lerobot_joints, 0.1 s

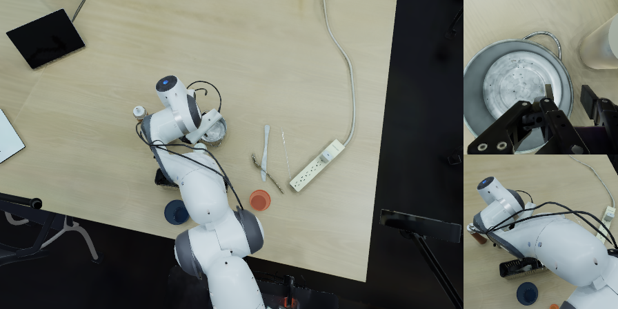R joints 28 71 0 -47 -9 103 -25, 657 301 48, -15 -26 -96, -81 58 -3, 37. Camera 286 120 1284, 25 4 -97, 16 -99 0
{"j1.pos": 27.7, "j2.pos": 70.5, "j3.pos": -0.4, "j4.pos": -47.4, "j5.pos": -8.9, "j6.pos": 103.3, "j7.pos": -25.0, "grip.pos": 42}

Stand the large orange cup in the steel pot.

{"j1.pos": 28.0, "j2.pos": 70.0, "j3.pos": -0.4, "j4.pos": -44.9, "j5.pos": -9.0, "j6.pos": 99.8, "j7.pos": -25.6, "grip.pos": 50}
